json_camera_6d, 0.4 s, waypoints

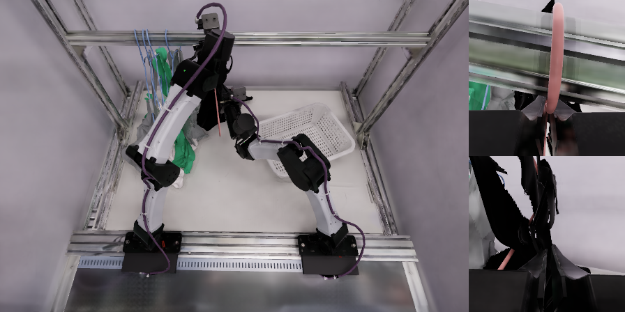R -40 -245 924, -26 -96 11, 95 -23 22, 6. L -70 -293 793, -14 -64 75, 98 -17 4, 4. Camera 957, -1 -50 -87
{"right": {"position": [-0.040, -0.245, 0.924], "rotation": [0.185, -0.165, -0.969, 0.948, -0.228, 0.220], "gripper": 0.006}, "left": {"position": [-0.070, -0.293, 0.793], "rotation": [-0.104, -0.749, -0.654, 0.984, -0.173, 0.042], "gripper": 0.004}}

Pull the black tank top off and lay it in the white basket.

{"right": {"position": [-0.039, -0.246, 0.925], "rotation": [0.183, -0.168, -0.969, 0.950, -0.223, 0.218], "gripper": 0.000}, "left": {"position": [-0.070, -0.293, 0.793], "rotation": [-0.104, -0.749, -0.654, 0.984, -0.172, 0.041], "gripper": 0.000}}
